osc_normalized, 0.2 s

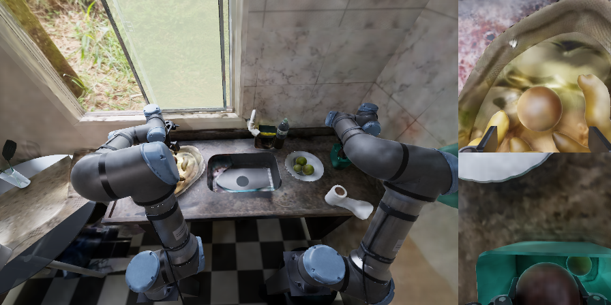R 569 -681 204, -15 1 -99, 98 -14 -15, 55. L 597 350 236, 0 0 -100, -26 -97 0, 88. Camera -100 15 1060, 64 -2 -77, -3 -100 -1

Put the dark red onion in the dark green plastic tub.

[-0.006, 0.000, -0.062, 0.000, 0.000, 0.000, 0.67, 0.000, 0.000, 0.000, 0.000, 0.000, 0.000, -1.00]
